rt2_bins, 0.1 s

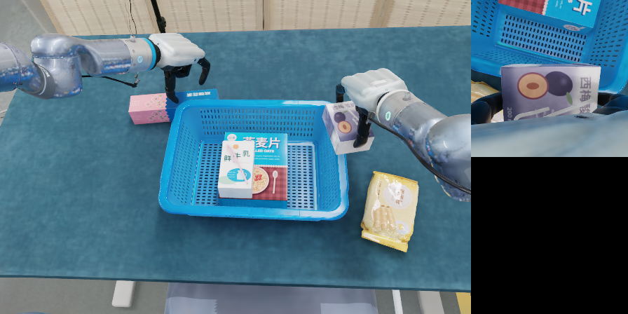R 433 -140 155, -7 26 -96, 97 24 0, 84, tips -11 81 132, -20 150 140, -24 80 87, -36 83 68, -53 81 63. L 533 184 135, -20 -12 -97, 80 -60 -9, 67, tips 4 82 130, 19 139 143, 23 75 89, 35 81 71, 51 82 61. Camera 3 -1 712, 53 10 -84, 8 -99 -7

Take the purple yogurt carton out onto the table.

0 133 118 127 129 127 132 161 128 128 128 128 128 128 128 128 128 128 128 128 128 128 128 121 120 132 127 128 113 55 128 127 129 128 129 128 128 128 128 128 128 128 128 128 128
